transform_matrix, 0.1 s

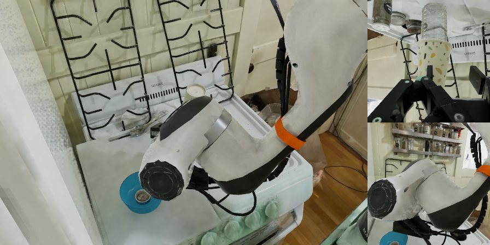R 478 225 174, 65 -60 -48, 68 74 -1, 53. Camera 31 548 681, 60 -44 -67, -59 -81 0
matrix: -0.357 0.675 0.645 0.478 0.316 0.737 -0.597 0.225 -0.879 -0.009 -0.476 0.174; gripper: 0.053

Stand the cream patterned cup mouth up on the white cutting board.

matrix: -0.252 0.676 0.692 0.481 0.222 0.737 -0.639 0.202 -0.942 -0.007 -0.335 0.183; gripper: 0.052
